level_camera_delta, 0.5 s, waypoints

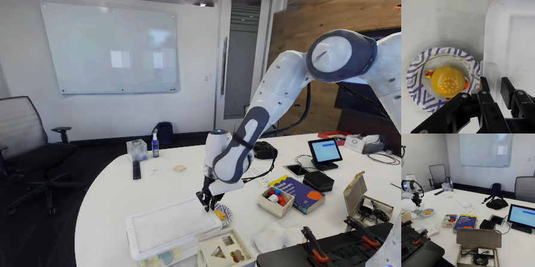R 57 585 659, -4 100 -1, -89 -4 -44, 21. Camera 720, 1 36 93, 100 -3 0

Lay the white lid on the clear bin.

R498500501500500500521
